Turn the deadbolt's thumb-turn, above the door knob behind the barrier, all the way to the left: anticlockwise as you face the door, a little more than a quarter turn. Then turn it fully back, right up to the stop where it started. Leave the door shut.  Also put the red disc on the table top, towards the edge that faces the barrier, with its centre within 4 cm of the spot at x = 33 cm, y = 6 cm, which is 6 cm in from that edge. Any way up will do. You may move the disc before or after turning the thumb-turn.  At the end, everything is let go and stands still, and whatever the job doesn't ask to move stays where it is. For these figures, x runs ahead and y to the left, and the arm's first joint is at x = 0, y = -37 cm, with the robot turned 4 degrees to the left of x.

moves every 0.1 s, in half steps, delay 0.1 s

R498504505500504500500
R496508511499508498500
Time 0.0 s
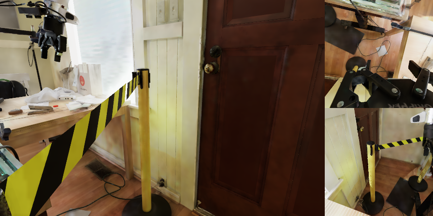C517 R384505439478597487413486546088e356401342

R490520526498522496500
R482532540498534494500
R474544557498544494494
R469552564497552493494
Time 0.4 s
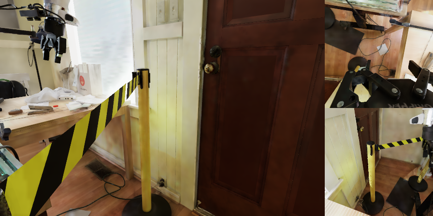C517 R383508442478597489417488554088e357401344

R468556568497556493493
R469558570497558493500
R471556569495560493495
R473556568495560493500
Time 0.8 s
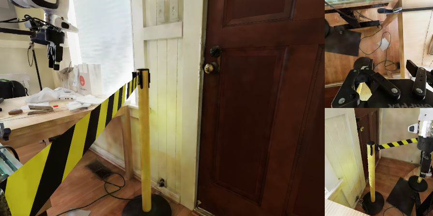C517 R378515452481598493433492574080e359400352

R474554572495560493495
R473552575497560493500
R472552577498562494495
R472552577496562495500
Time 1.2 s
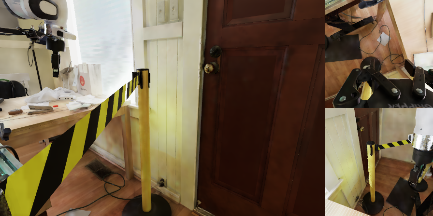C517 R373525462484599498460496592074e362400363

R472552577496560495495
R475554578495560493500
R477554579494558492495
R477556579494558492500
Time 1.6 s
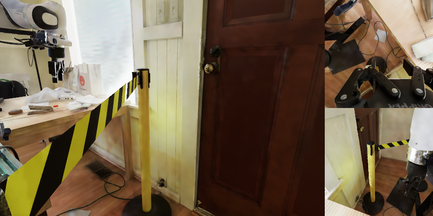C517 R369531471487599500485498599068e365401372

R476556580494558492495
R473558579495558493500
R471558580495558493495
R469558581497558493500
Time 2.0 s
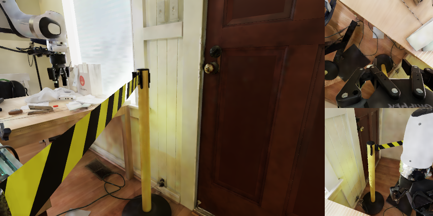C517 R366539481492600501513500599062e369405384

R471558580496560491495
R471558580496560491500
R470558582497556493495
R467558586498554494500
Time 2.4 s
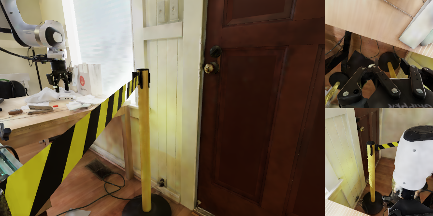C517 R361547490496600501541501591056e372410396

R459554587503542501500
R453552588507532506500
R455544578508524508500
R452538575509516511500
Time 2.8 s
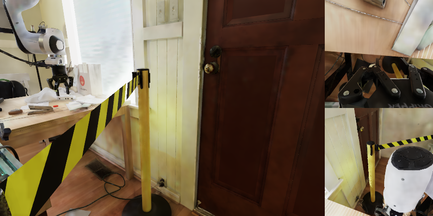C517 R354554501495600503558500581054e371417406

R445534576510512513500
R435532578513508516500
R444526561511506515500
R439526561512506517500
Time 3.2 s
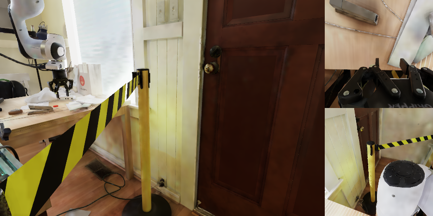C517 R347559511490599509561499579054e371423413

R436526564512504519500
R430528571513504520500
R443524559510502518500
R442528562510500518500
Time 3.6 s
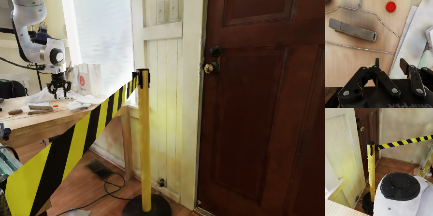C517 R338562519482597516563499578054e371429419

R439528565511500515500
R431530573512500517500
R445524559510498513500
R443528559507498510500
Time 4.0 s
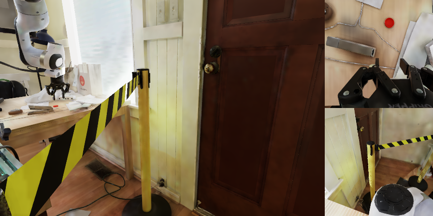C517 R328566528475595521563499577054e370437424

R441528560505500507500
R437528562505500507500
R450524550
R461524545
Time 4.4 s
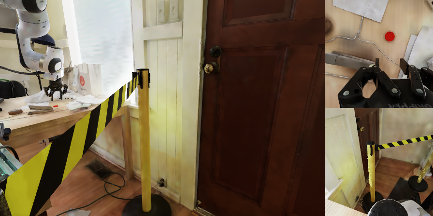C517 R321569534472593523562499578054e368443428

R470522541
R473520538
R475518533496504500500
R478516525495504498500
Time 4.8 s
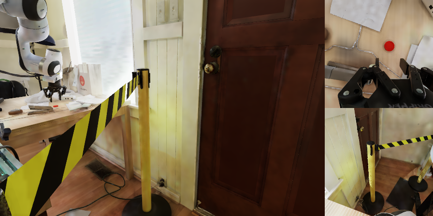C517 R316571540471593525562498579054e365449431

R481512521493504499500
R484512518496504500500
R486510517496504500500
R487512514496504500500
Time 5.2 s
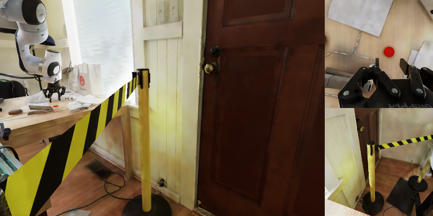C517 R313572542471593524562498579054e363452432

R490512511493504499500
R492510508493504499500
R495506504493504499500
R499504503496504500500
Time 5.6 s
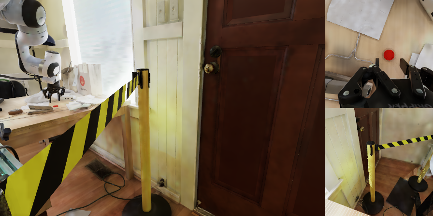C517 R311573544471593524561498579054e361454433

R500504500496504500500
hold
hold
hold
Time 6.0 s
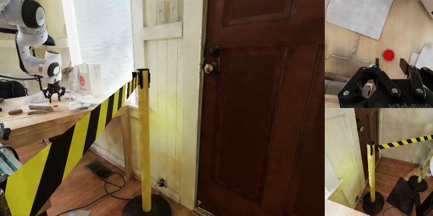C517 R311574544472593523563499578054e361454433

hold
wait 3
R497504503499500498500
R494510507
R489520516496500495500
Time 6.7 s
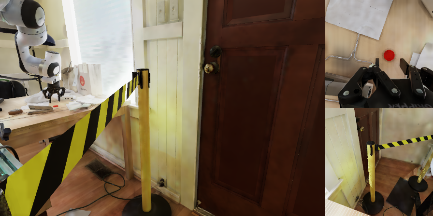C517 R311574544472593522563500578054e360455434

R485526520495500493500
R484528524495500493500
R487522521
R493520518
